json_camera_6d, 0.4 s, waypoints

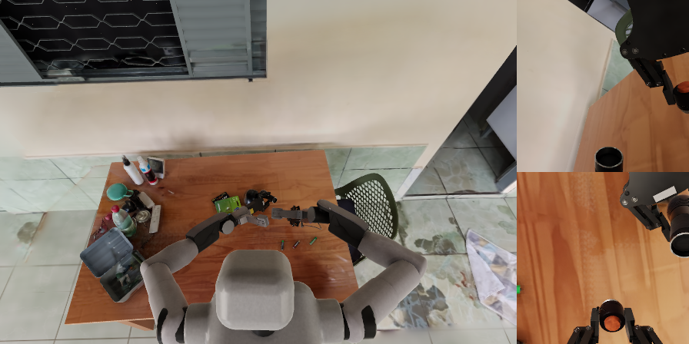R 144 200 1278, -29 17 94, 10 -97 21, 25. L 49 118 1326, 73 -41 55, 24 91 35, 27. Camera 1250, -2 -57 -82
{"right": {"position": [0.144, 0.200, 1.278], "rotation": [-0.951, -0.158, -0.266, 0.104, -0.973, 0.205], "gripper": 0.025}, "left": {"position": [0.049, 0.118, 1.326], "rotation": [0.641, 0.125, -0.757, 0.238, 0.905, 0.352], "gripper": 0.027}}

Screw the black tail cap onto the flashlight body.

{"right": {"position": [0.102, 0.152, 1.253], "rotation": [-0.853, -0.227, -0.470, 0.259, -0.966, -0.004], "gripper": 0.000}, "left": {"position": [0.048, 0.118, 1.326], "rotation": [0.641, 0.125, -0.757, 0.238, 0.906, 0.350], "gripper": 0.000}}
